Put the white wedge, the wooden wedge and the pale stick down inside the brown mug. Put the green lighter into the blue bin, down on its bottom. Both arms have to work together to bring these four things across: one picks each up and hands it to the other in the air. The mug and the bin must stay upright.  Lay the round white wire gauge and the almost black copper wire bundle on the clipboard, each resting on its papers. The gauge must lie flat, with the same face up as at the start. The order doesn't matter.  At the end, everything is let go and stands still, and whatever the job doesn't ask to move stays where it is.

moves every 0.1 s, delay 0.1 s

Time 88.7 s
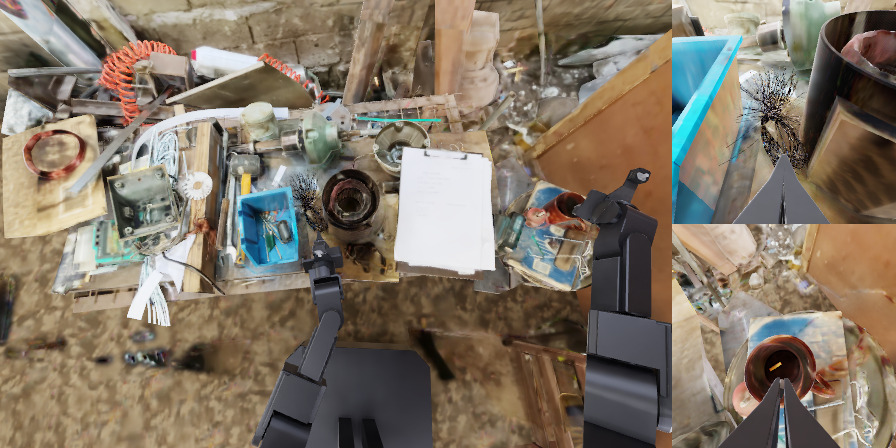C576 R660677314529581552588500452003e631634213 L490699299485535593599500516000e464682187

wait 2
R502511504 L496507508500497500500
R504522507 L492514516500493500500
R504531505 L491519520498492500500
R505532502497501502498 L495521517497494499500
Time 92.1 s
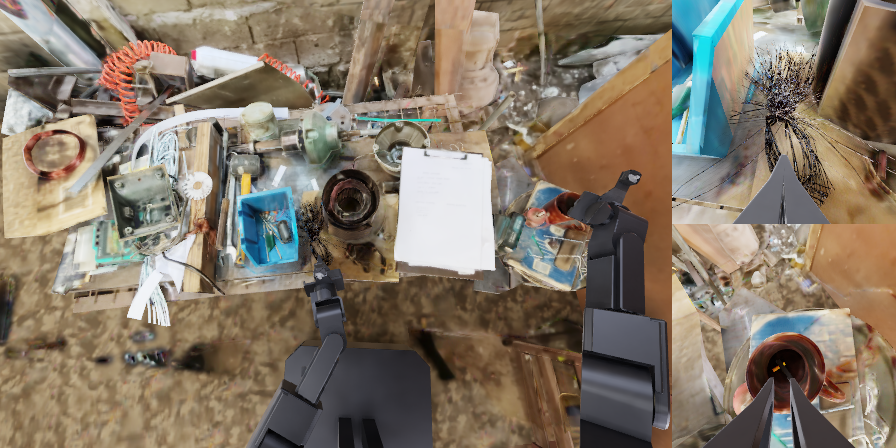C576 R659681314528581552588500453012e630634213 L490707283482543588598499520000e460683178

L499498495
L499495495
L499494495
L499495496
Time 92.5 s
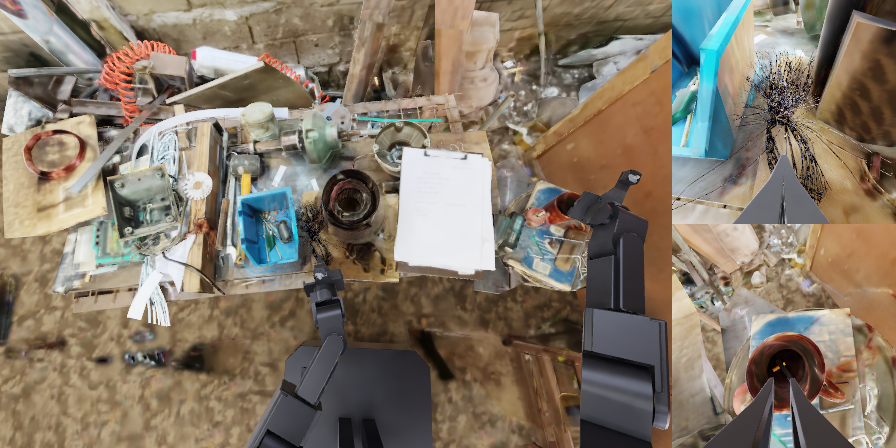C576 R659681314528581552588500453012e630634213 L490705283482543588598499520000e459683178

L500498496500501500540
L499501496500501500540
L499502496499500500540
L499503495499500501534
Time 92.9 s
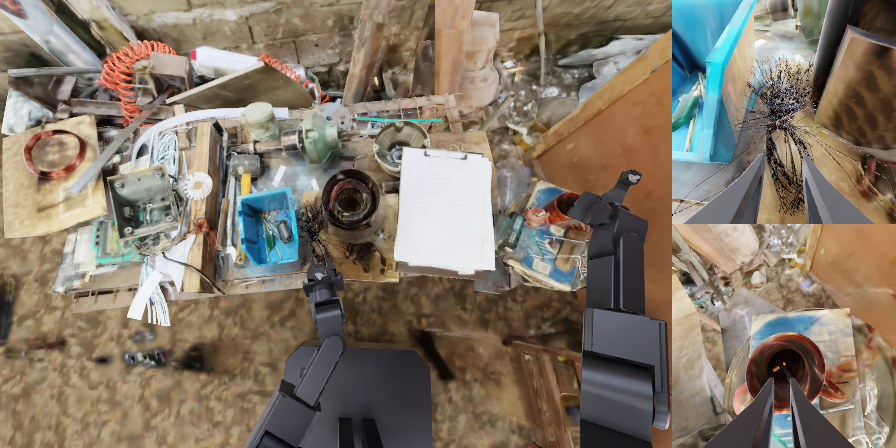C576 R659681314528581552588500453012e630634213 L490703283483543589598499519036e459683178

L500503496500500500520
L500503496500500500508
L499503496
L499501498
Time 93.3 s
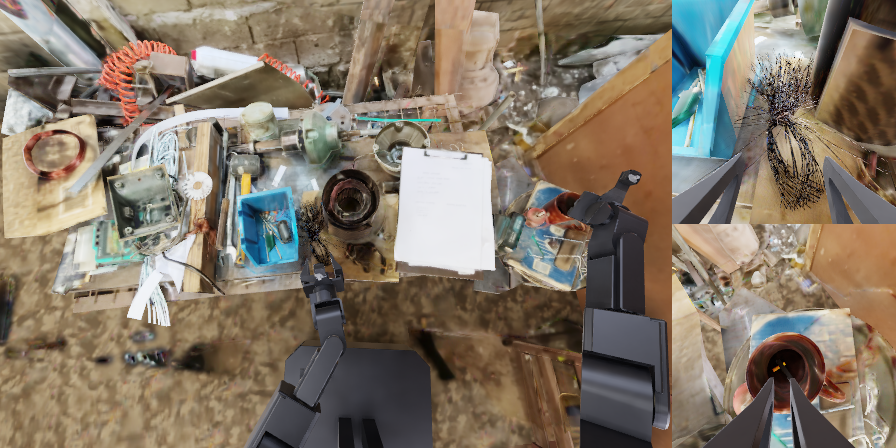C576 R659681314528581552588501453012e630634213 L490704282483544588598499519063e459683177

hold
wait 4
R495490490 L499502504499492500500
R490481481 L497503508498485500500
R487473479503497498500 L506507511496484498500
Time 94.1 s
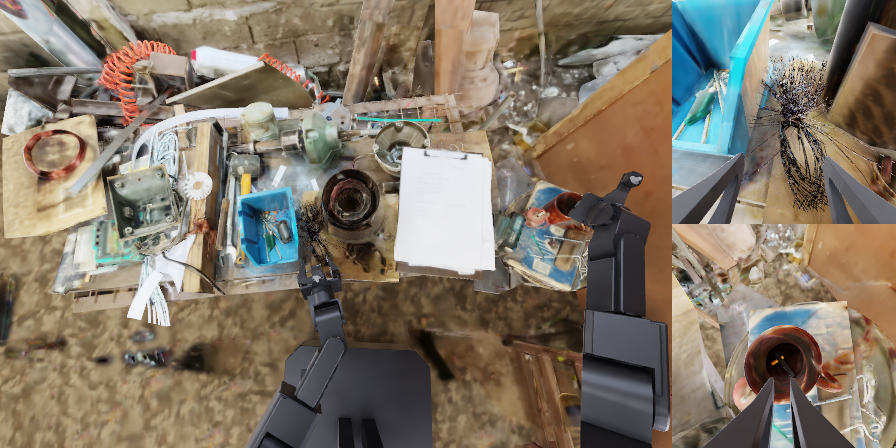C576 R658680311528582550587501451012e631636211 L487704282475543587596501527063e461683178

R484471480503497498500 L505502516498483498500
R480473480505496497500 L500506513498488499500
R477475480508494496500 L501512508498495500500e507496516
R474482476511490495511 L499515504e498497511
